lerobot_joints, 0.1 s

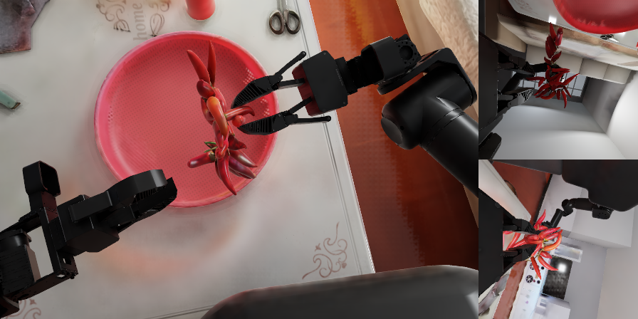R joints -23 -28 41 -72 -35 -35 78, 359 -12 320, -22 97 7, 95 19 26, 24. L joints 11 27 8 -89 112 85 -18, 287 112 302, 26 -95 18, 16 23 96, 34. Camera 151 33 971, 22 -4 -97, -19 -98 0
{"right_j1.pos": -22.7, "right_j2.pos": -28.0, "right_j3.pos": 40.9, "right_j4.pos": -72.2, "right_j5.pos": -34.8, "right_j6.pos": -34.6, "right_j7.pos": 77.8, "right_grip.pos": 25, "left_j1.pos": 10.7, "left_j2.pos": 27.3, "left_j3.pos": 7.7, "left_j4.pos": -88.9, "left_j5.pos": 112.1, "left_j6.pos": 84.8, "left_j7.pos": -17.8, "left_grip.pos": 36}

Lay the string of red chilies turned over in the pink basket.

{"right_j1.pos": -22.8, "right_j2.pos": -24.5, "right_j3.pos": 39.9, "right_j4.pos": -66.7, "right_j5.pos": -38.1, "right_j6.pos": -37.3, "right_j7.pos": 80.3, "right_grip.pos": 0, "left_j1.pos": 9.1, "left_j2.pos": 28.8, "left_j3.pos": 2.5, "left_j4.pos": -86.7, "left_j5.pos": 113.3, "left_j6.pos": 82.9, "left_j7.pos": -21.7, "left_grip.pos": 36}
